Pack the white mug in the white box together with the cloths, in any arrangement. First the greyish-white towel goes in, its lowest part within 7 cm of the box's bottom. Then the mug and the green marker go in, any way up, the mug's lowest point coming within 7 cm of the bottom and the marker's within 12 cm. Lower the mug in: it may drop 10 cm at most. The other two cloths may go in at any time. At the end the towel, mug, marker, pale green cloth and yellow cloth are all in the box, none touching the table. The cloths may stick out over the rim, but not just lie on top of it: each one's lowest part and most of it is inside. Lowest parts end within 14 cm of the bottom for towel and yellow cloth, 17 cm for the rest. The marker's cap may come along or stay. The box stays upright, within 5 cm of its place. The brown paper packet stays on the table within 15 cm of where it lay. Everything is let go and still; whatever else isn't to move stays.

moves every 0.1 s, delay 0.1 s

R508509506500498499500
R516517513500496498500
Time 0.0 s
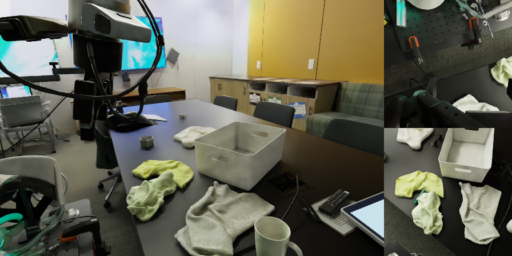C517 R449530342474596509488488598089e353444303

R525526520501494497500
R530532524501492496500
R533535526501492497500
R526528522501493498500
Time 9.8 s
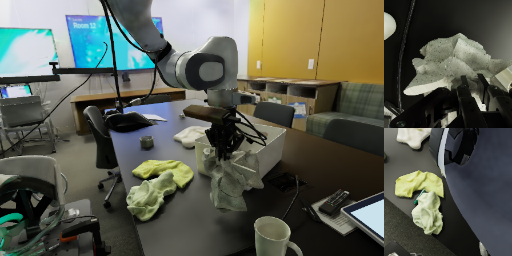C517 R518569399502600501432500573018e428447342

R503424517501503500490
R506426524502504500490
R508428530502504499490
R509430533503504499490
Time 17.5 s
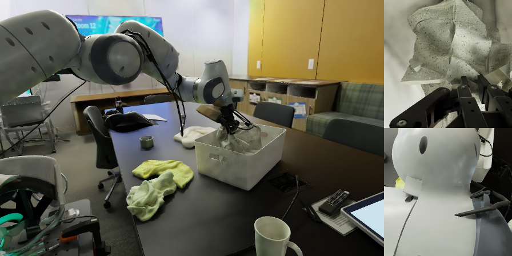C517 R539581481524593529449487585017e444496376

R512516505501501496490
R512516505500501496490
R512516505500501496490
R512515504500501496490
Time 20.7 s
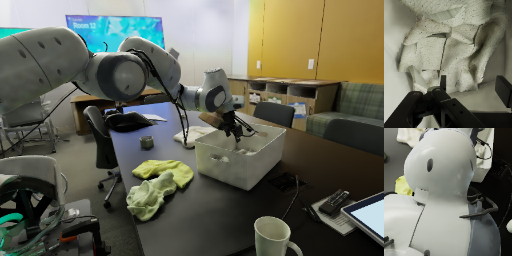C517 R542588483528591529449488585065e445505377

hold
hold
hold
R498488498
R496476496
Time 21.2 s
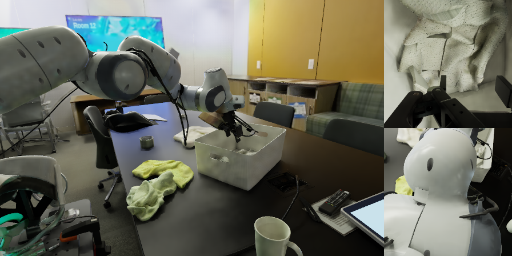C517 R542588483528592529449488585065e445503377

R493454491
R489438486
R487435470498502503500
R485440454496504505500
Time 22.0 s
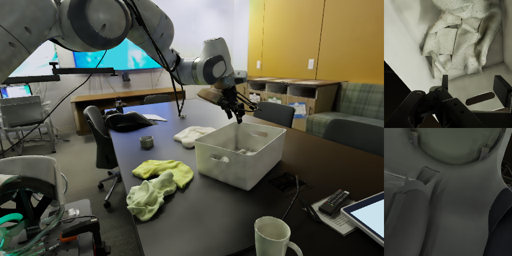C517 R541562468527593526453489588060e442477368

R489504458497506507500
R491504458497507507500
R492503453497508508500
R495501463498507506500
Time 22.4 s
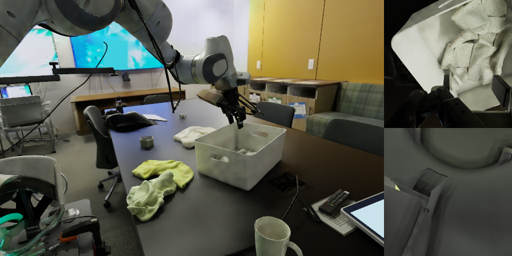C517 R539564455524595521457491590058e440469363

R496499461498508506492
R496499459498508507492
R496500453497509507493
R497499463498507506500
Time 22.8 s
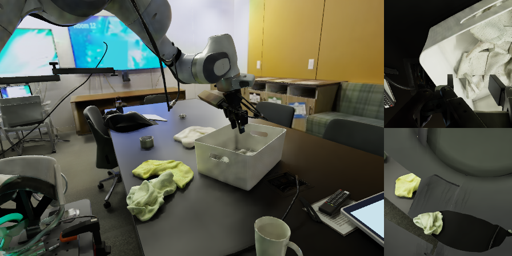C517 R539565443521596517463492593050e439464359

R497499462498507506500
R496499461498508506500
R496500456498509507500
R498499466498507505500
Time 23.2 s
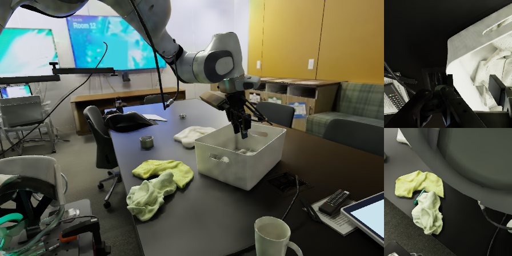C517 R539566431518598512468494595050e438461355

R498498464498507505492
R498498462498508506492
R498499456497509506493
R499498466499508505500
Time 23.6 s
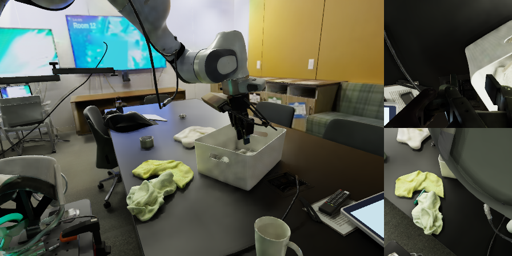C517 R539567420515599508474497596042e438458352

R499499465499508505500
R499500464498508505500
R499501458497509506500
R500500468498507504500
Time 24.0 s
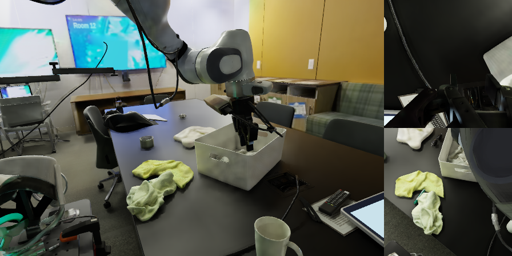C517 R539569406512599503480500598042e437455348

R501502468498508504495
R500506466498508504495
R501509460498508505500
R502506469498507504500
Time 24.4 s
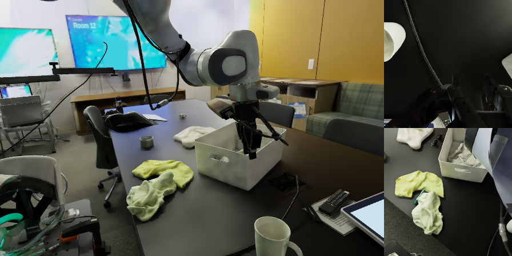C517 R538571397509600499485502599037e437454346

R503509469498507503500
R502512469498507503500
R502516464497508504500
R504512472498506503500
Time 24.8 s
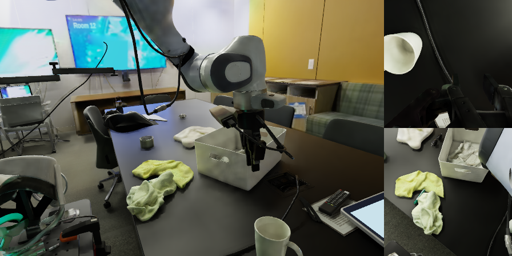C517 R538575386506600496490505599037e438454344

R506514471498507502500
R508517470497507502500
R509521468497507502500
R510519474497506501500
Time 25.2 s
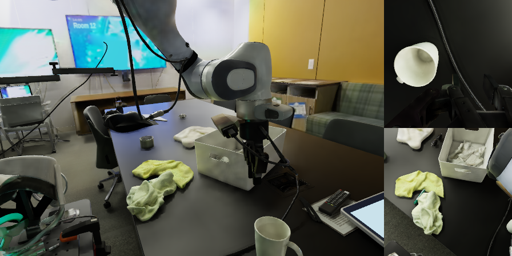C517 R536581374501600492495508600037e439454343

R512518477497506500500
R513515481498505500500
R514514483498505499500
R515512485498504499500
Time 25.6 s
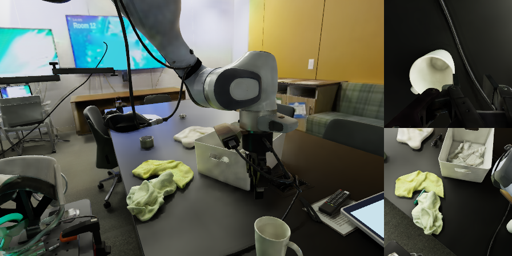C517 R536585368499600490498510600037e440455342

R515511487498504498500
R515509490498503498500
R515508491498503498500
R515507492498503498500
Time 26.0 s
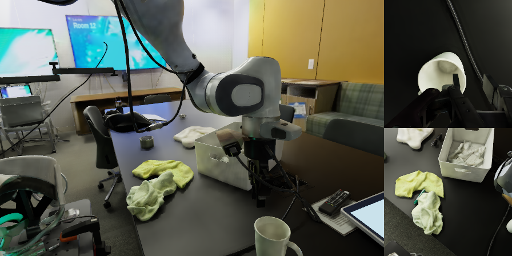C517 R536588364498599489500511599037e442456342

R516507491498503498500
R516507491499503498500
R516506493499503498500
R516504496499502498500
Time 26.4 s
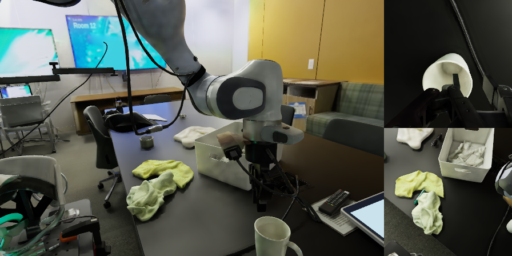C517 R536589361497599488502512599037e442457342

R515503498499502498500
R515502500499502497500
R515502500499501497500
R515502500499501497500
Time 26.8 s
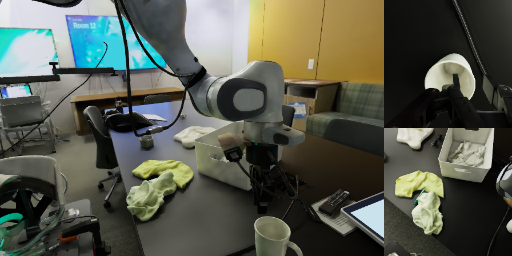C517 R536590361497599488502512599037e443457342

R514502500
R512501500
R509501501
R506500502
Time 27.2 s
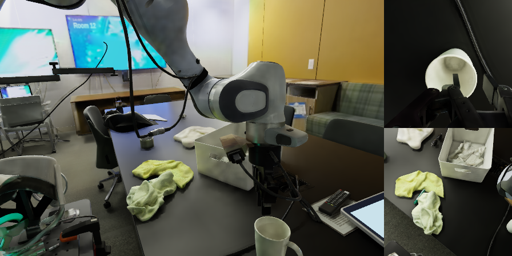C517 R538590360499599488503512599037e443458342

R502500502
hold
hold
R498499499
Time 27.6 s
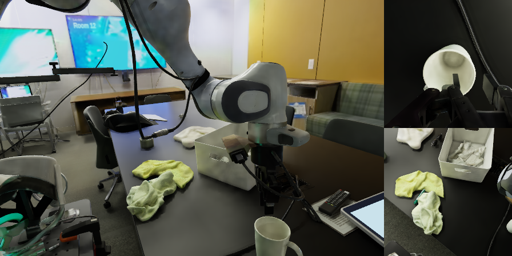C517 R540590361500599487503513599037e444459343

R498499499
R498499499
R498499499
R498499499
R498499499
R498499499
R498499500
R498499500
R498499500
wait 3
R503505502
R506512503501501500500
R507519504
R508526504
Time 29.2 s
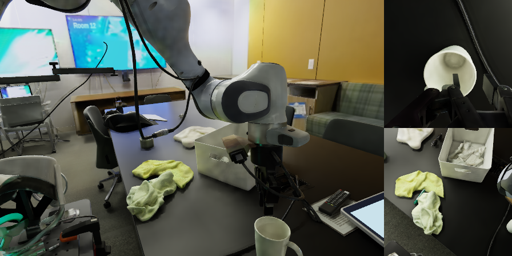C517 R540591361499599487503513599037e444459343

R508530504
R509532505
R509529506
R510526506502501498500
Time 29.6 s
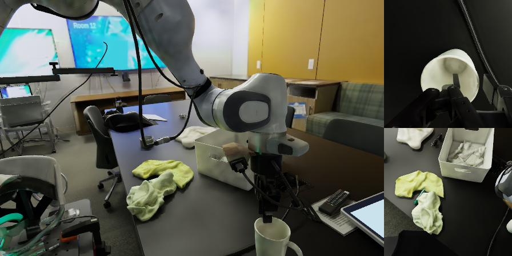C517 R539597360498599485503515599037e447462344

R510518506503501498500
R510513506503501498500
R509508506503501498500
R508507506503501498500
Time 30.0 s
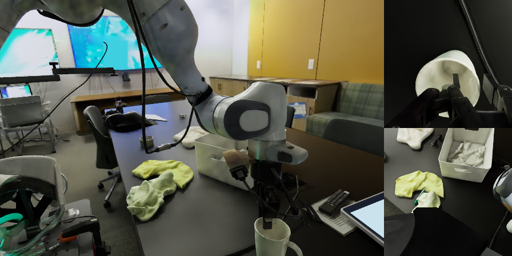C517 R540601360498599485502515599037e448465345

R508507506503502498464
R507507505503502498464
R506507504503501499466
R504505503502501500475
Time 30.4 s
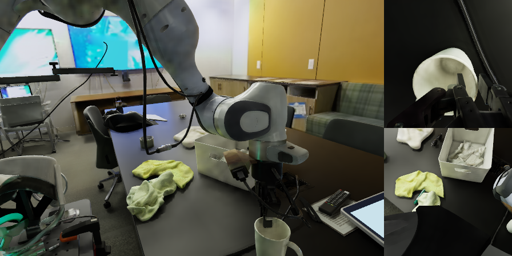C517 R541601361499599486503514599021e449465345

R503503502501501500484
R502501501501500500493
R500500500500500500495
R500500500500499500495
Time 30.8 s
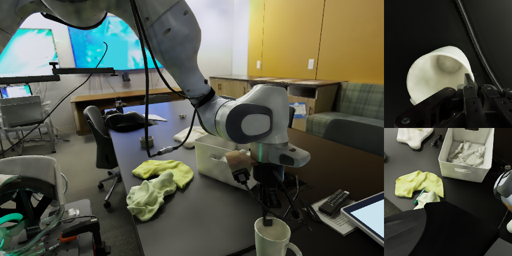C517 R542602362499599488505512599006e450466345

R499500500500499500495
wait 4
R499489500
R499477500
R499457501
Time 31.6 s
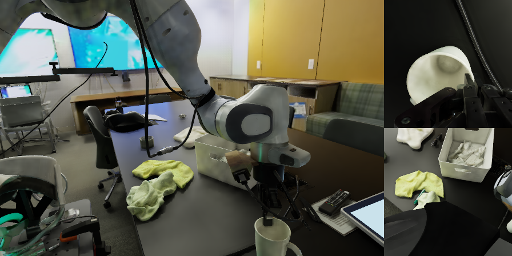C517 R542602362499599488504512599006e450466345

R499437502
R496421506500498501495
R493412509499496501495
R491413515499494502495
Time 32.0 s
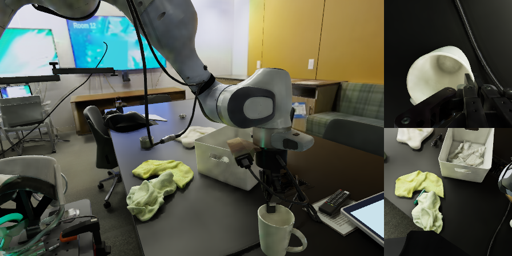C517 R544591364500599489503511599006e446462343

R489417519498492502495
R489423524498490501495
R490427527497489501495
R491430529497488501495
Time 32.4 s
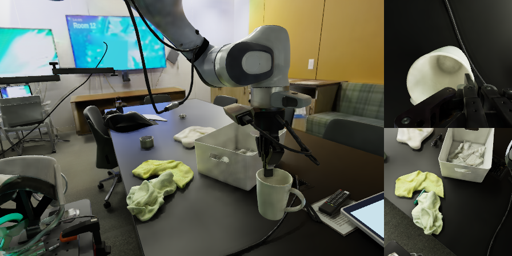C517 R543569372500600492495508600006e439454342

R492430529496488501495
R494447517496491500495
R496464504496495500495
R496480494495498500495
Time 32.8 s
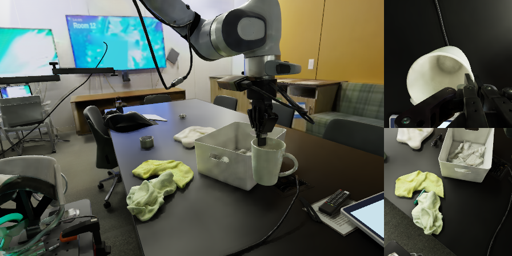C517 R541554383501600493484507599006e435451342

R496488488495499501495
R496489488495500500495
R497489489496500500495
R498489491496500500495
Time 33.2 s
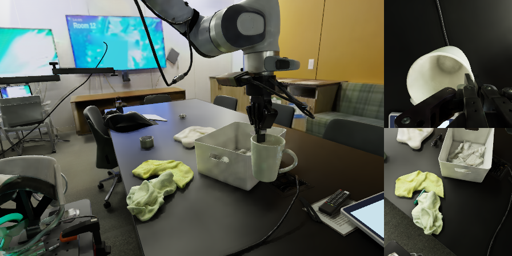C517 R541552382501600491482509598006e434450342

R498490494
R498492497
R499496499
hold
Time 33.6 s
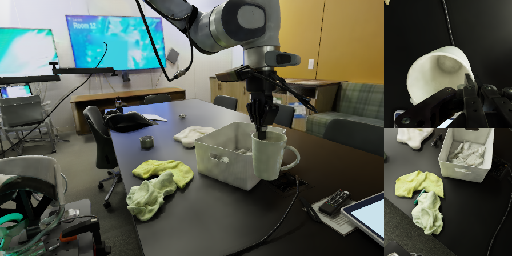C517 R541550380501599489482511598006e434450341

R499502501
R499503501
R499503501
R500503501
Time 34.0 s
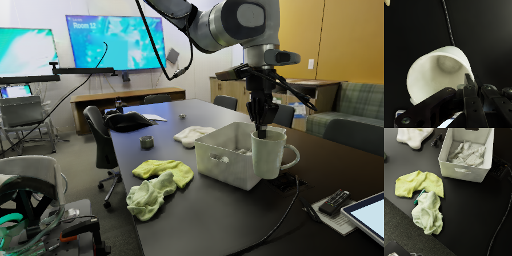C517 R541549381501599488483512598006e433450341

R500503500
R500503500
R500503500
R500502500
hold
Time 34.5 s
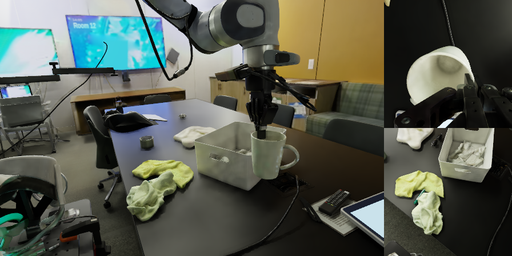C517 R540550381501599488483512598006e433450341

hold
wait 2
R501500513501496499495
R500500526502492499495
R500500540502488499495
